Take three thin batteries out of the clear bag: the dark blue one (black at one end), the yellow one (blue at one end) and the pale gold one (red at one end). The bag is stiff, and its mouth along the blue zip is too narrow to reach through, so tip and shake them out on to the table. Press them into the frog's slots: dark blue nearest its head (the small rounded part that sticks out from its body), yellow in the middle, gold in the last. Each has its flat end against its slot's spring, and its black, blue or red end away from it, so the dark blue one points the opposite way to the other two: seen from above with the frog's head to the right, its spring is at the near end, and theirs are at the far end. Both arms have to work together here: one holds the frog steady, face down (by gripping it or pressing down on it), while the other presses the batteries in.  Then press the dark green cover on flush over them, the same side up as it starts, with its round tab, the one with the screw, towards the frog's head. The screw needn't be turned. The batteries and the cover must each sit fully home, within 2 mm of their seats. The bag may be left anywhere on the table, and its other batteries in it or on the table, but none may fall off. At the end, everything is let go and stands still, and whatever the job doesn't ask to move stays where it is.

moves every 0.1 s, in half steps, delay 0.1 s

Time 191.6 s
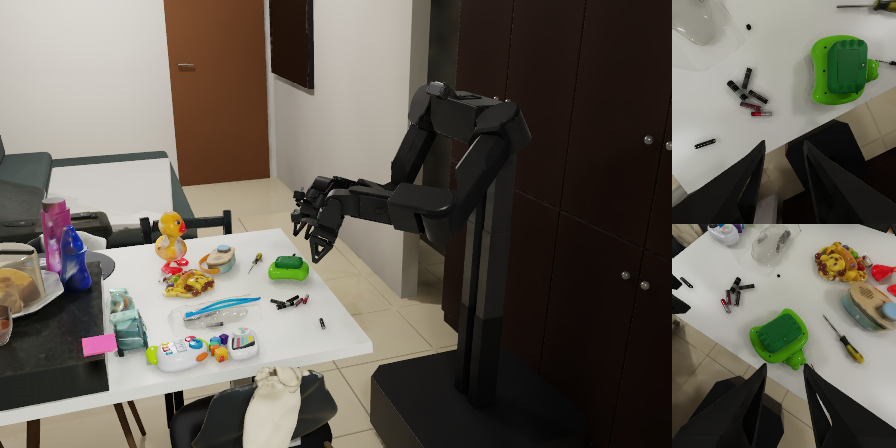C520 R473681708457574449423500564044e539675790 L486681666469595505515500599044e563625619

hold
hold
hold
hold
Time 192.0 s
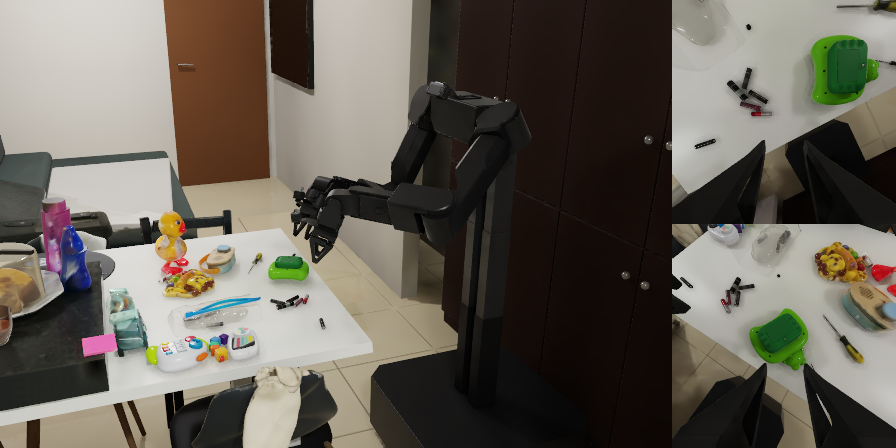C520 R473681708457574449423500564044e539675790 L486681666469595505515500599044e563625619

hold
hold
hold
hold
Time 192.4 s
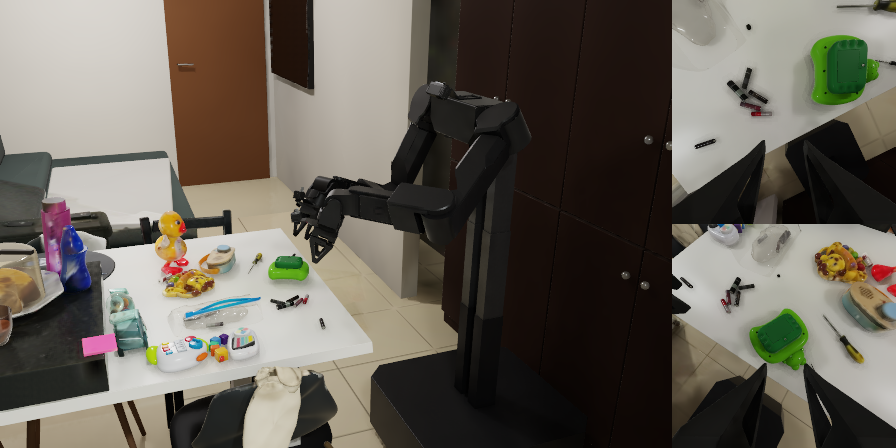C520 R473681708457574449423500564044e539675790 L486681666469595505515500599044e563625619

hold
hold
hold
hold
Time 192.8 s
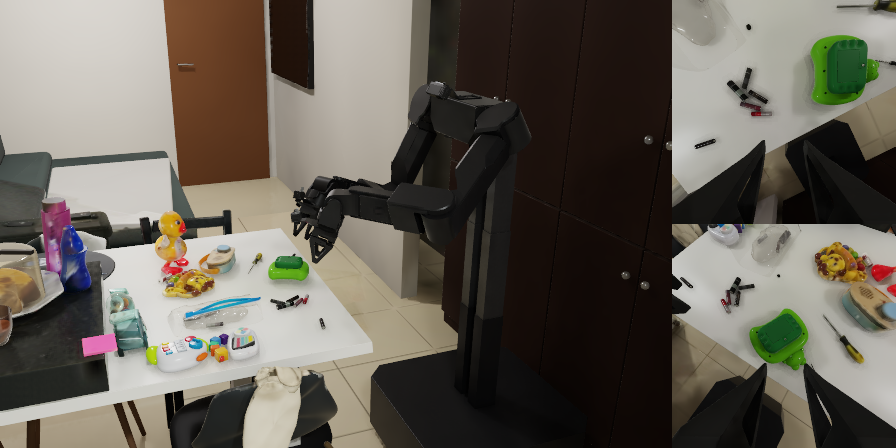C520 R473681708457574449423500564044e539675790 L486681666469595505515500599044e563625619

done
